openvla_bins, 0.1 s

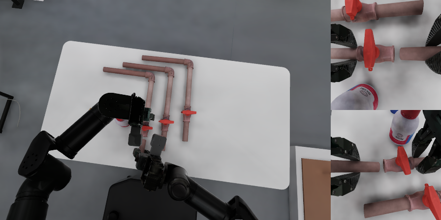R -108 187 909, -27 -13 95, 91 29 30, 25. L -91 35 954, 6 13 99, -99 -10 8, 26. Camera 964, 0 -21 -98

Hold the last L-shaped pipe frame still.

128 126 129 128 131 125 0 128 128 128 128 128 128 0
